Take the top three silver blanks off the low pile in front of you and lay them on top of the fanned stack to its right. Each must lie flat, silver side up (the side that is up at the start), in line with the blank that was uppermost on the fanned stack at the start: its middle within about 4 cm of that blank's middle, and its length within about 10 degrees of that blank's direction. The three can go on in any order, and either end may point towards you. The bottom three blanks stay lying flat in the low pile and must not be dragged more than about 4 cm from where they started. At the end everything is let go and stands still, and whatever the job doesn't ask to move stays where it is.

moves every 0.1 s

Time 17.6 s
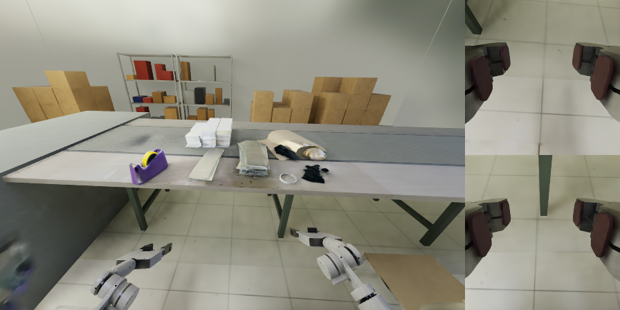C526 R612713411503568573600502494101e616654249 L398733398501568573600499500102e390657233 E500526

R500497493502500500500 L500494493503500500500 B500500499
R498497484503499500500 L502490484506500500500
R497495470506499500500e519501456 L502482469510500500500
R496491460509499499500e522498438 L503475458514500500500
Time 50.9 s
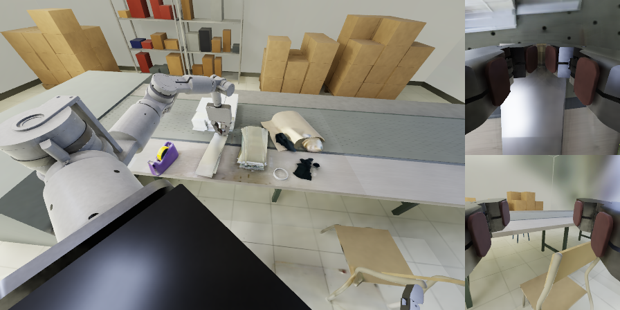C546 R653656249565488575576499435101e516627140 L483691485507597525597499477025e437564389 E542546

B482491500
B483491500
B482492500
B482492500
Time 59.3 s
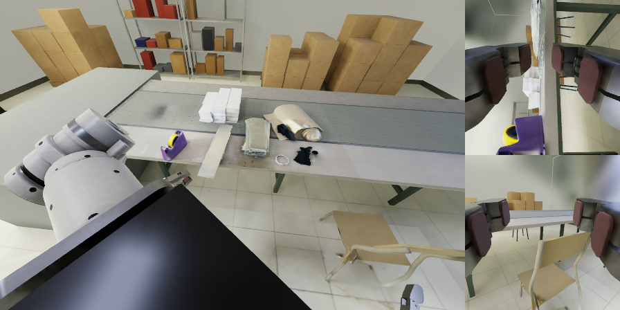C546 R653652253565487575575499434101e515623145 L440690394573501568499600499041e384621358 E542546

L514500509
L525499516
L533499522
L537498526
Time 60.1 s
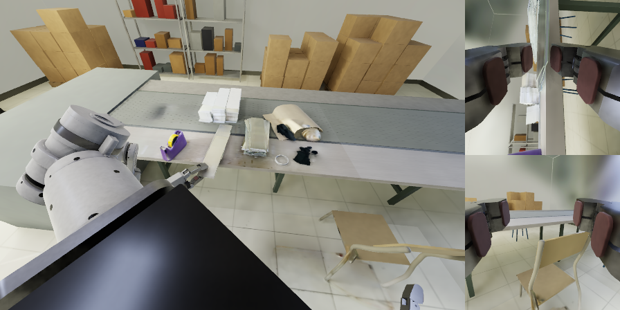C546 R653652253565487575575499434101e515623145 L464691411573501568499600499035e394616369 E542546

L515498514
L510499509
L507499507
L504499504500500500491
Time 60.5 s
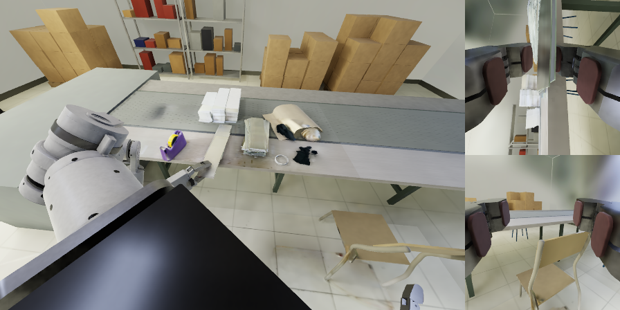C546 R653652253565487575575499434101e515623145 L468691414573501569500600499032e396615371 E542546

L501499501500500500490
hold
hold
hold
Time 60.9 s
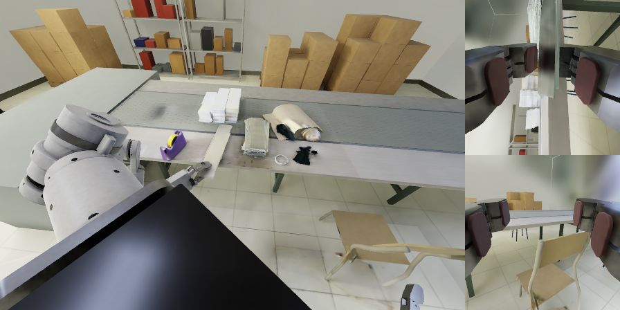C546 R653652253565487575575499434101e515623145 L469691414573501568500600499022e396615371 E542546

hold
hold
L500500500500500500493
L500500500500500500492
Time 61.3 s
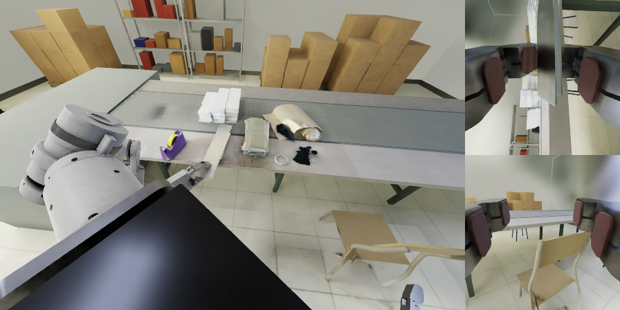C546 R653652253565487575575499434101e515623145 L469691414573501568499600500016e396615371 E542546

L500500500500500500505
hold
hold
hold
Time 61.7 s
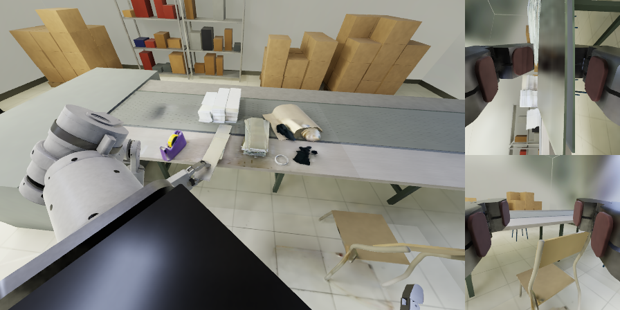C546 R653652253565487575575499434101e515623145 L469691414573501568499600500013e396615371 E542546

hold
hold
hold
hold
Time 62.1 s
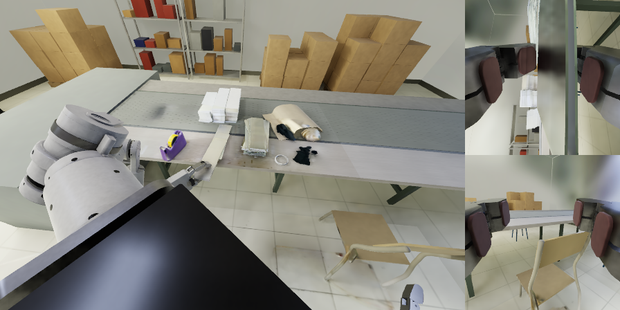C546 R653652253565487575575499434101e515623145 L469691414573501568499600500015e396615371 E542546

hold
L500500500500500500506
hold
hold
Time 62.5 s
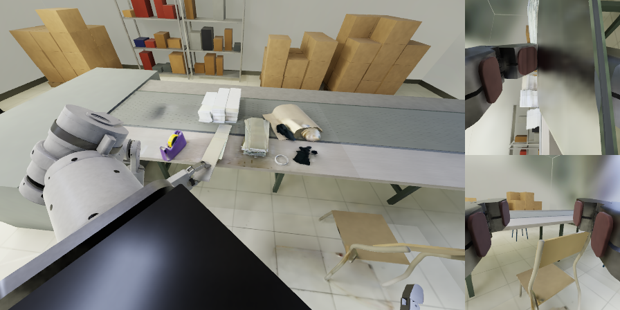C546 R653652253565487575575499434101e515623145 L469691414573501568499600500013e396615371 E542546

hold
hold
hold
hold
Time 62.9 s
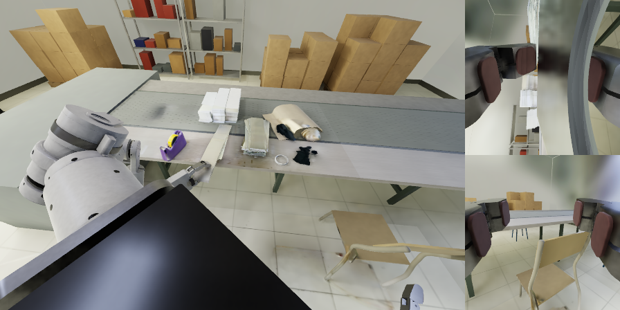C546 R653652253565487575575499434101e515623145 L469691414573501568499600500015e396615371 E542546

hold
hold
hold
hold
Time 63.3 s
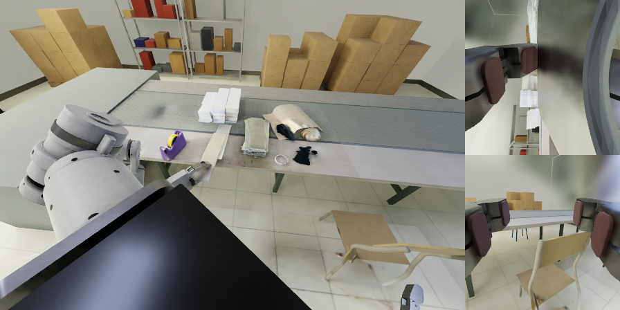C546 R653652253565487575575499434101e515623145 L469691414573501568499600500016e396615371 E542546

L500500500500500500505
hold
hold
hold
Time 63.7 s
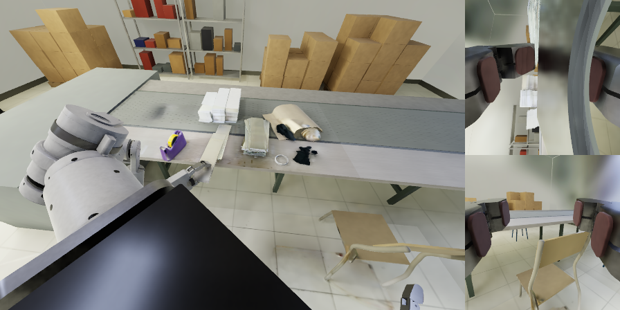C546 R653652253565487575575499434101e515623145 L469691414573501568499600500016e396615371 E542546

hold
hold
hold
L500499500
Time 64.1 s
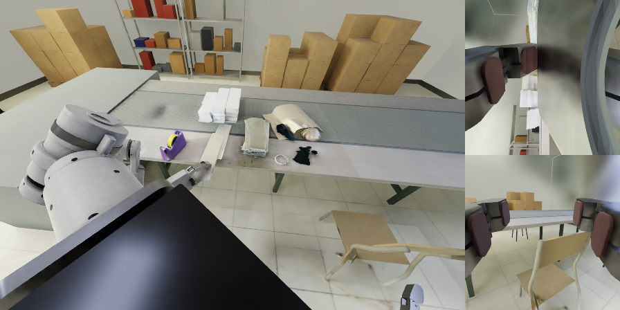C546 R653652253565487575575499434101e515623145 L469691414573501568499600500016e396615371 E542546

L500499500500500500505
L500498500
L500497500
L500492500500500500507
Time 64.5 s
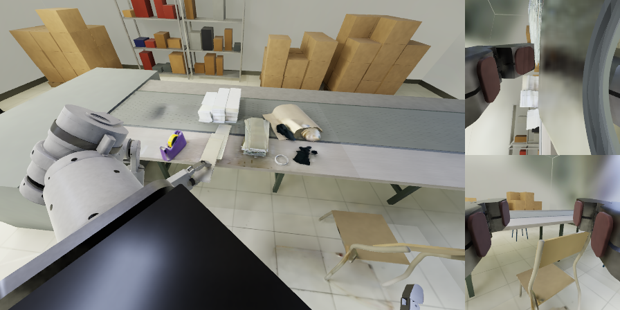C546 R653652253565487575575499434101e515623145 L469690414573501568500600499016e395614372 E542546

L500487500
L499479501
L499472501
L499468502
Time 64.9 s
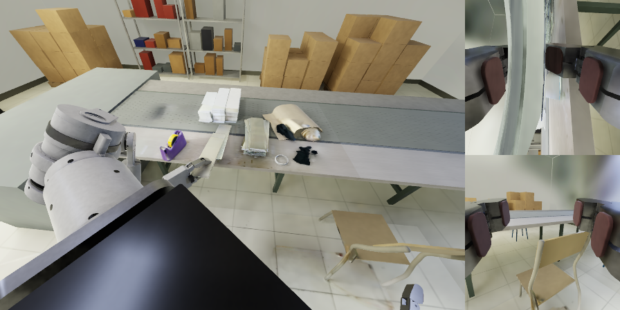C546 R653652253565487575575499434101e515623145 L469680414573501568499600499015e392607376 E542546

L499466502500500500505
L499467502
L499470503e488476508
L499478503e492483505
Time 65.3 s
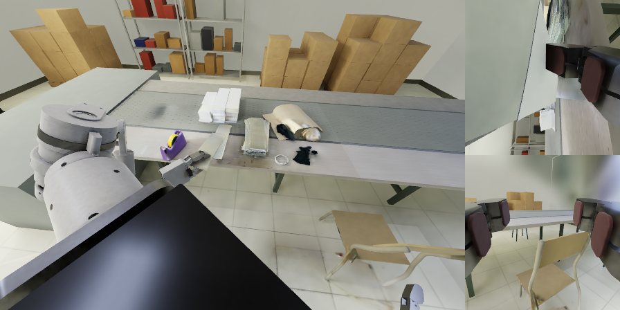C546 R653652253565487575575499434101e515623145 L469667414573501568500600499014e386596380 E542546

L499485502
L500492501500499500505
L500497501
hold
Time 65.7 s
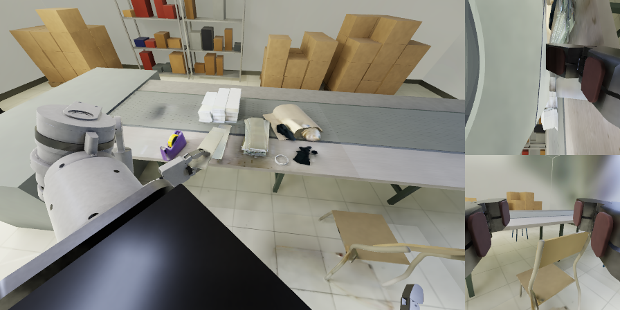C546 R653652253565487575575499434101e515623145 L469664414573501568500600499013e384593380 E542546

hold
hold
L500499500501500500505
hold
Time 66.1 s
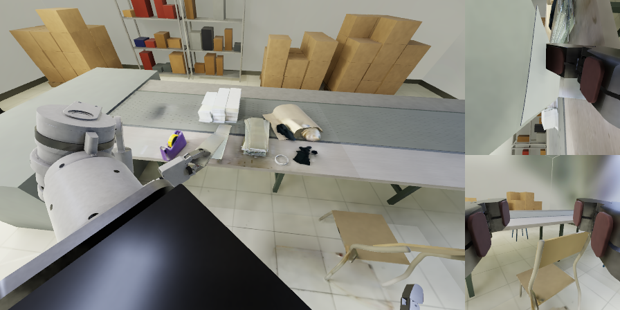C546 R653652253565487575575499434101e515623145 L469664415573501568500600499014e384593380 E542546

hold
hold
hold
hold
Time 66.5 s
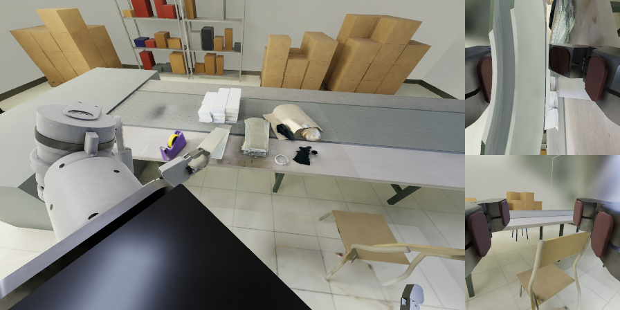C546 R653652253565487575575499434101e515623145 L469664415573501568500600499013e384593380 E542546

hold
hold
L500500500500501500506
hold
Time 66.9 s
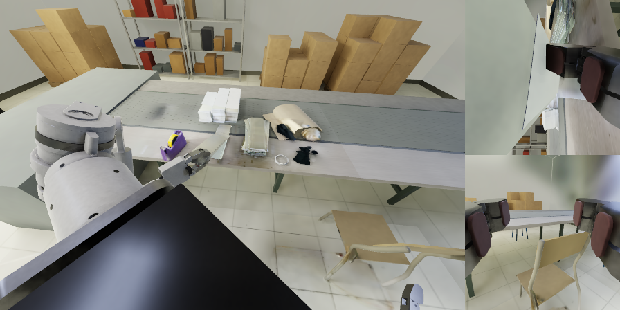C546 R653652253565487575575499434101e515623145 L469664414573501568499600500015e384593380 E542546

hold
hold
hold
L501494500
L504487501500499500500
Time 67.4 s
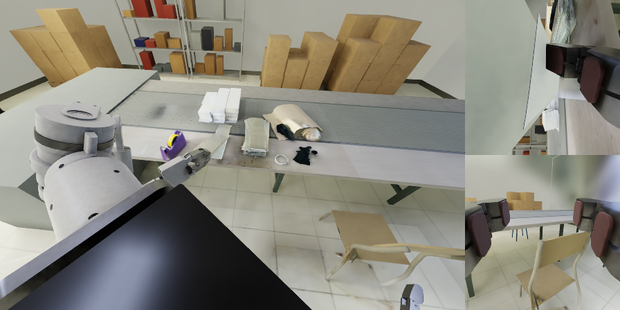C546 R653652253565487575575499434101e515623145 L470663414573501568499600500015e383591380 E542546

L507478502
L509471502500499499500
L510472504500498499500
L513476505500498500500
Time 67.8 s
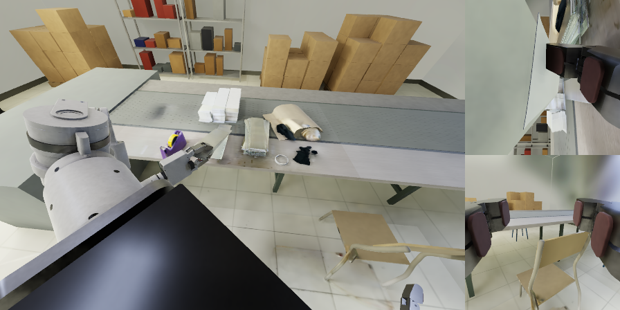C546 R653652253565487575575499434101e515623145 L474652415572501569500600500015e377584380 E542546

L519482506500497500500
L523487507500497499500
L532491505500497499500
L539492506500497500500
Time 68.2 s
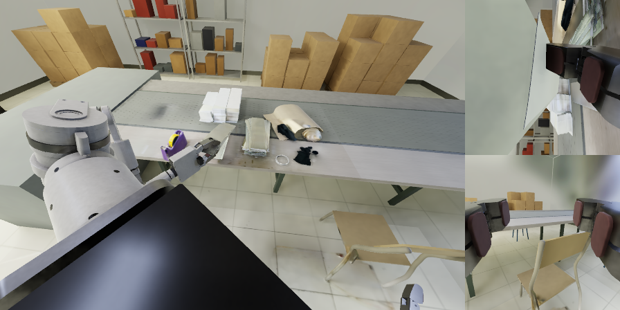C546 R653652253565487575575499434101e515623145 L487647418569500572500600500015e380585381 E542546

L544495505499497500500e494519485
L543495508499495500500
L544498506499496499500
L543498505500497499500
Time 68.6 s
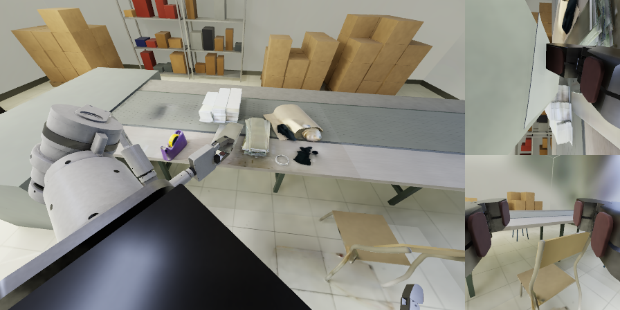C546 R653652253565487575575499434101e515623145 L505646421564501577499600499015e385595379 E542546

L545499506500496500500
L547499506500496499500
L550500506500497499500
L551501507500496500500
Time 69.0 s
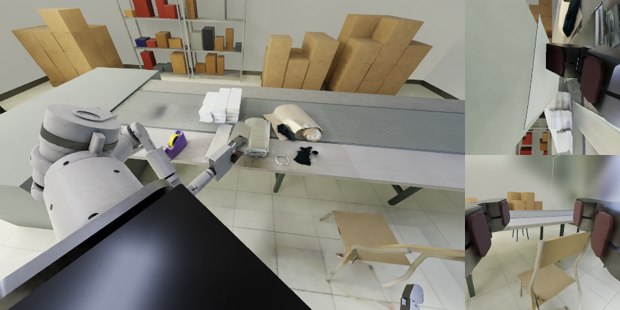C546 R653652253565487575575499434101e515623145 L524647425559501581499600499015e405604381 E542546

L549501507500496500500
L549501506500496499500e547518494
L543502506500496499500e541516492
L538501504500497499500
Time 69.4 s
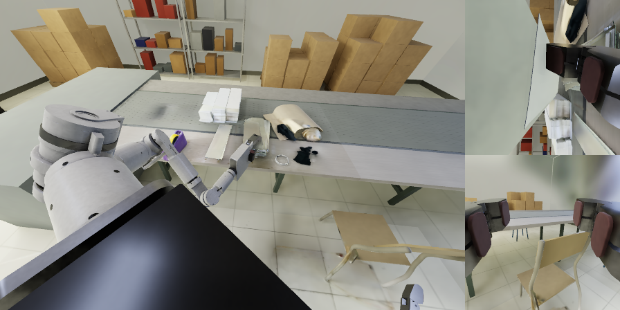C546 R653652253565487575575499434101e515623145 L543647428553501585500600499015e425611379 E542546

L527500503
L517499502
L508499501
L502499501
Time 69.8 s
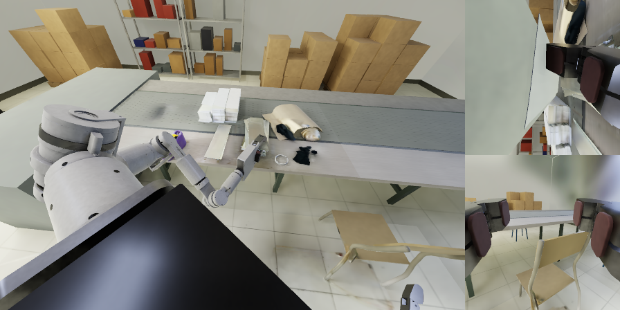C546 R653652253565487575575499434101e515623145 L549648429553501585500600499015e431612378 E542546

hold
hold
L501505500
L501510500
L501517499
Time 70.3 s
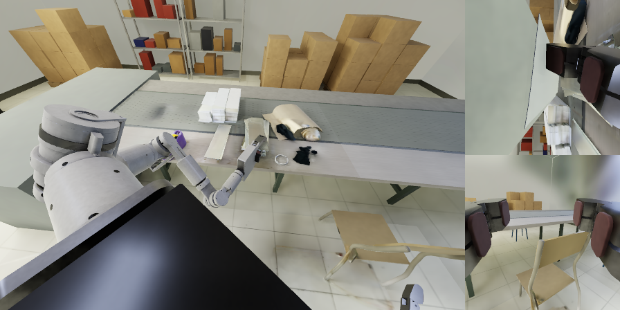C546 R653652253565487575575499434101e515623145 L549650429552500585500600500015e432613377 E542546

L500521500
L500524500499499500500
L500525499
L501526499499500501500
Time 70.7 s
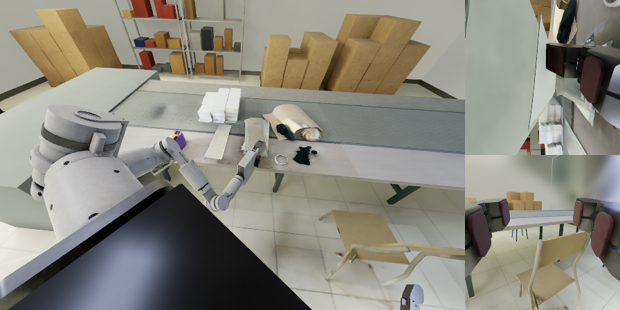C546 R653652253565487575575499434101e515623145 L550660429552501586500600499015e434616374 E542546

L501528499498500502500
L500525499497500502500
L500523499497501502500
L500518500497500502500
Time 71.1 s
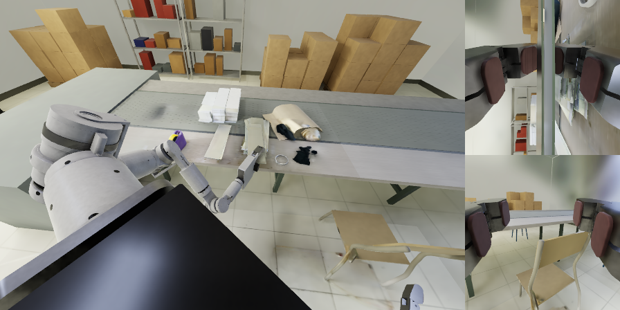C546 R653652253565487575575499434101e515623145 L550671429552506585497600494015e435618372 E542546

L499514501497500502500e503496503
L500510500496500502500e502494505
L501507500496500502500
L500505500497500502509
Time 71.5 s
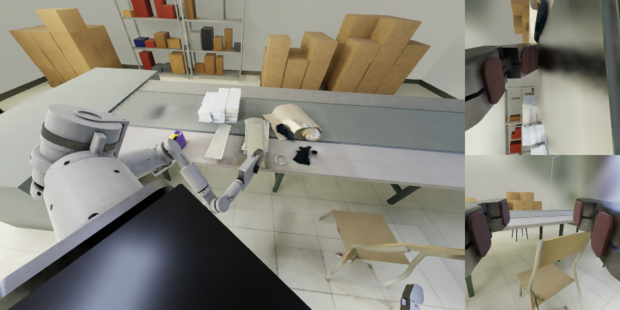C546 R653652253565487575575499434101e515623145 L550676428552513585493599489018e436617373 E542546

L500504501498500501509
L500503500499500501517
L500502500499500501518
L501501500499500500512
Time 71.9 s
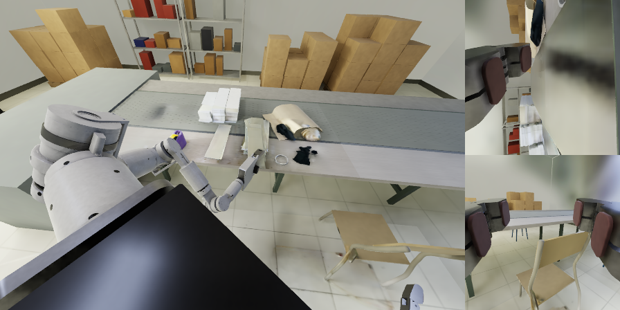C546 R653652253565487575575499434101e515623145 L550678428551516584492599486043e435617374 E542546

L500500501499500500510
hold
hold
hold
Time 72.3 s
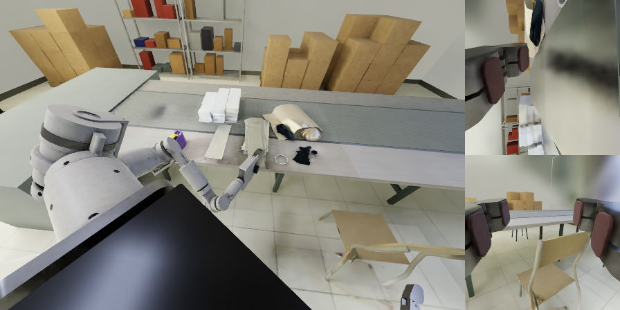C546 R653652253565487575575499434101e515623145 L550678428551516584492599486047e435616374 E542546

hold
hold
hold
hold
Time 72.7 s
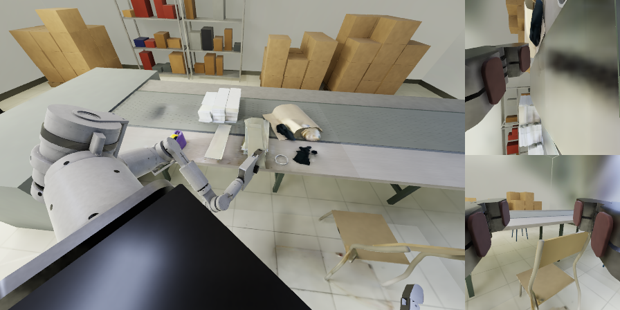C546 R653652253565487575575499434101e515623145 L550678428551516584492599486044e435616374 E542546

hold
hold
hold
hold
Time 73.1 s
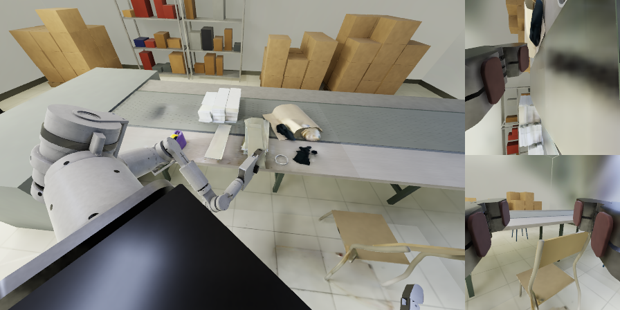C546 R653652253565487575575499434101e515623145 L550678428551516584492599486047e435616374 E542546

hold
L499500489
L498500478
L498501461500498500505
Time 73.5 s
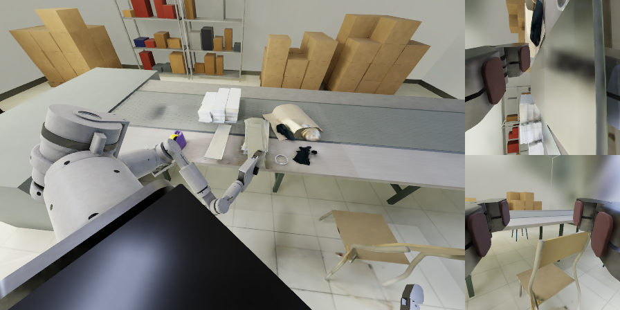C546 R653652253565487575575499434101e515623145 L549677423550516585492599486047e436619372 E542546

L498502448500497500505
L499502440499498500500
L497502441499497500500
L497502453499497500505
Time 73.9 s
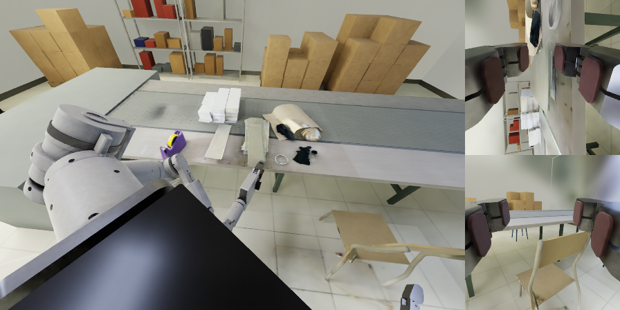C546 R653652253565487575575499434101e515623145 L547677399547516587493599485050e445628359 E542546

L498502463499497500505e521511475
L496501479497494494500e516508480
L496500490494493488500
L492500494490490477500
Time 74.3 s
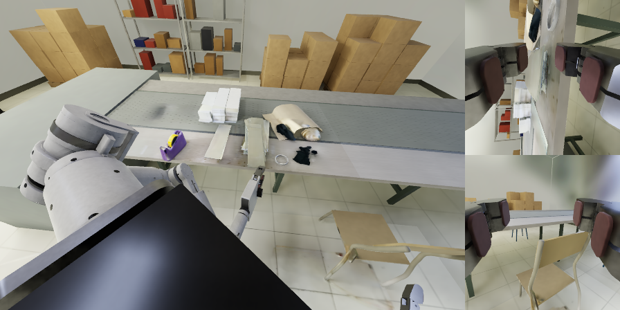C546 R653652253565487575575499434101e515623145 L545677392540516590509597479051e450632350 E542546

L490500495486486468500
L488501495485484462500
L488500495485484457500
L488501497487484458500
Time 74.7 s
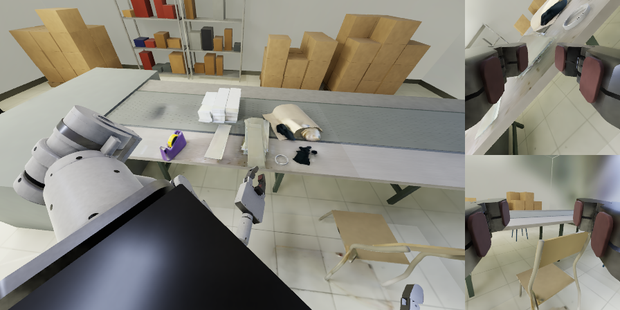C546 R653652253565487575575499434101e515623145 L540676391527517595568567468051e450638339 E542546

L490501498489483458500
L493501497492485464500e513504476
L495501497494487471500e515501480
L499499502496489477500
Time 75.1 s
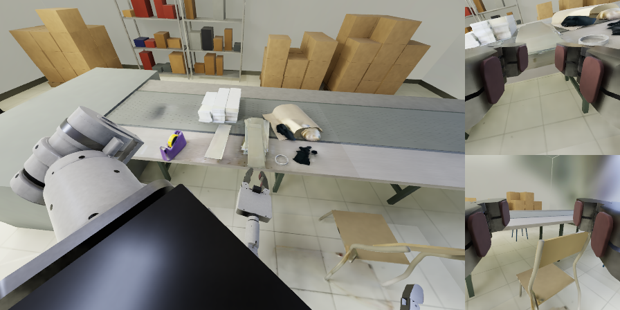C546 R653652253565487575575499434101e515623145 L537676391515518597596519482051e454640329 E542546

L500499506497489481500
L501500511499491486500
L502500514499494491500
L502500517499497496500
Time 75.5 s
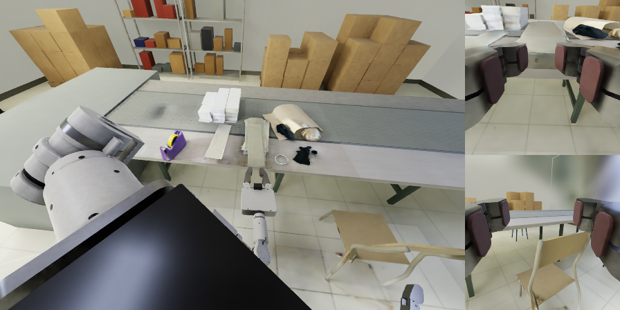C546 R653652253565487575575499434101e515623145 L537677395507518598600501493051e459639325 E542546

L503499520
L504499526
L503499531
L503499535
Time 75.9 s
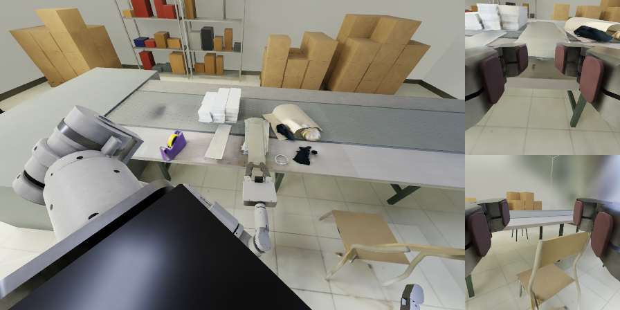C546 R653652253565487575575499434101e515623145 L539677407506519598600500493051e459637331 E542546

L505499537e501491524
L505498538e502490524
L505497538
L505498536
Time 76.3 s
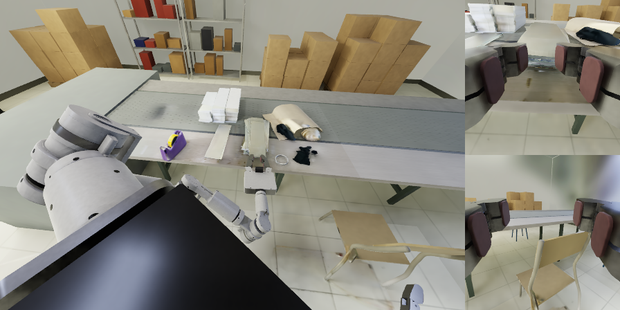C546 R653652253565487575575499434101e515623145 L542677422507519598600501493051e460634340 E542546

L503499534
L503499529
L503498525
L502499518
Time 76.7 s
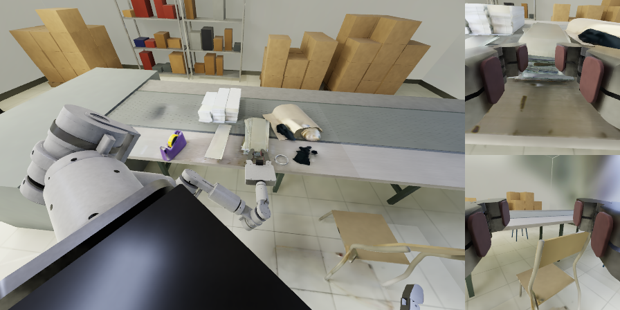C546 R653652253565487575575499434101e515623145 L544677434506518598600501493051e460631344 E542546

L501499511
L500499505
hold
hold
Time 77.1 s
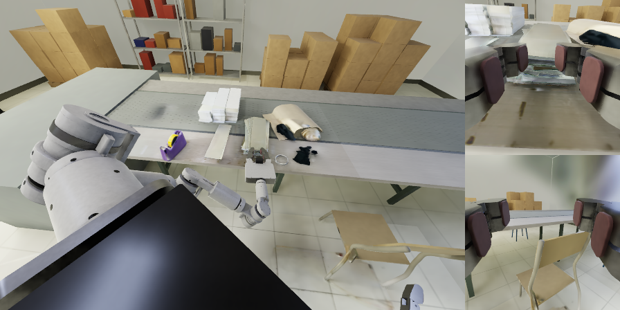C546 R653652253565487575575499434101e515623145 L544676436506518598600501494051e460631345 E542546

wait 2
L500499495500500500507
L499499489500500500507
L499498483500500500511
L500498479500500500512
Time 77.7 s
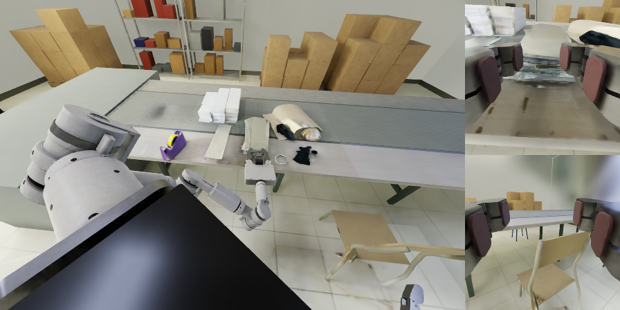C546 R653652253565487575575499434101e515623145 L543676432505518598600500494065e460631343 E542546

L500495477502501500515
L499492477504501500516
L499490476505500499518
L500488475507500499516
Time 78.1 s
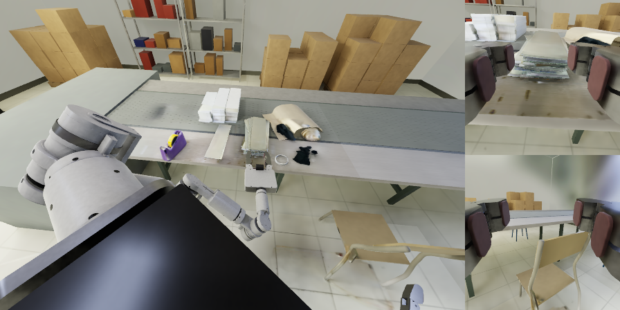C546 R653652253565487575575499434101e515623145 L542671422506511599600500494093e461633339 E542546

L500491481506500500512
L500494487504500500507
L501497493
L500499498
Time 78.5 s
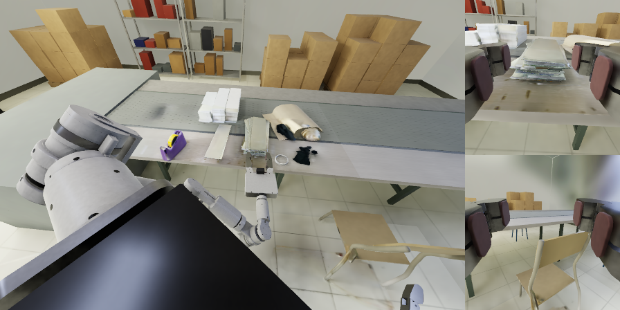C546 R653652253565487575575499434101e515623145 L542669417506506600600500494101e463634334 E542546

hold
hold
hold
hold
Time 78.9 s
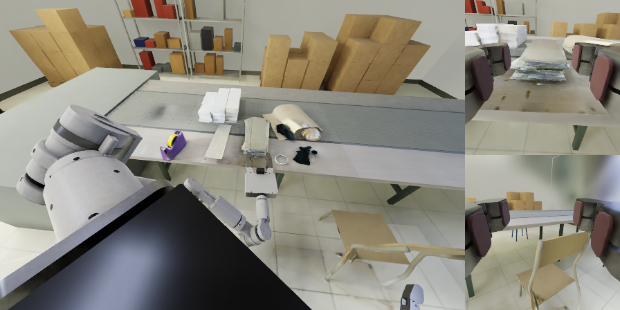C546 R653652253565487575575499434101e515623145 L542669417506506600600500494101e463634334 E542546

hold
hold
hold
hold
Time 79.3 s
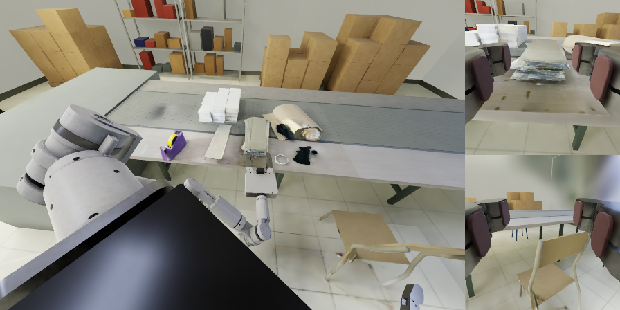C546 R653652253565487575575499434101e515623145 L542669417506506600600500494101e463634334 E542546

hold
hold
hold
hold
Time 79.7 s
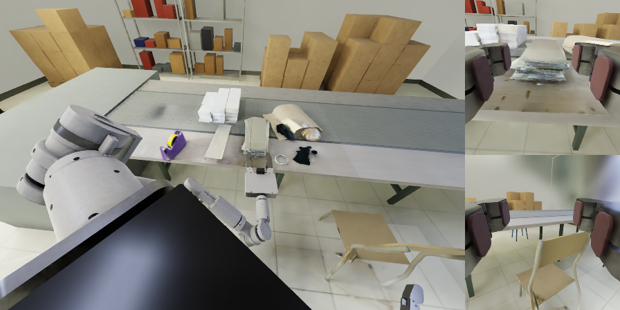C546 R653652253565487575575499434101e515623145 L542669417506506600600500494102e463634334 E542546

hold
hold
hold
hold
